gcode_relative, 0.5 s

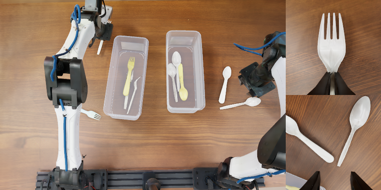R 295 -337 123, 2 -1 -100, -89 -46 -1, 35. L 576 177 31, 38 -8 -92, -26 -97 -2, 7. Camera 22 28 908, 31 -1 -95, -2 -100 0

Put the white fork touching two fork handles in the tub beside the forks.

T1 G91 G1 X-6.0 Y-15.4 Z-6.9 A-0.1 B0.1 C-5.6 S35.5
T2 G91 G1 X-31.4 Y-7.7 Z105.9 A-1.1 B-3.5 C1.4 S0.0
